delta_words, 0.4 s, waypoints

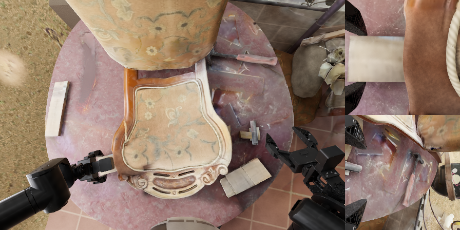R 354 703 71, -18 60 78, 97 -2 24, 92. L -372 879 -77, 7 100 3, 24 1 -97, 83. Camera 890, -6 98 18, 100 6 0

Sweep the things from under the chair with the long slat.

R right 0 L left 56 near 7 tipnear 1 tipleft 1 close 42
